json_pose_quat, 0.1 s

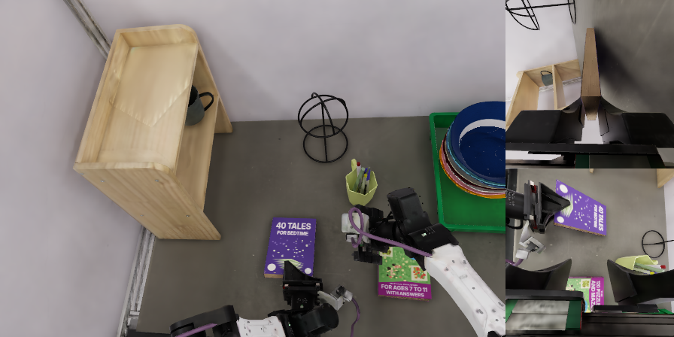R 321 -74 160, 13 79 -60, 98 -3 18, 75. L 261 95 70, 93 4 -35, -35 -1 -94, 20. Camera 2 -14 1154, 45 19 -87, 9 -98 -17
{"right": {"position": [0.321, -0.074, 0.160], "rotation": [0.246, -0.613, -0.653, -0.371], "gripper": 0.075}, "left": {"position": [0.261, 0.095, 0.070], "rotation": [0.411, -0.594, 0.569, -0.393], "gripper": 0.020}}

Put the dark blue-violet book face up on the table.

{"right": {"rotation": [0.246, -0.613, -0.654, -0.371], "gripper": 0.076}, "left": {"position": [0.260, 0.100, 0.071], "rotation": [0.427, -0.589, 0.573, -0.377], "gripper": 0.000}}
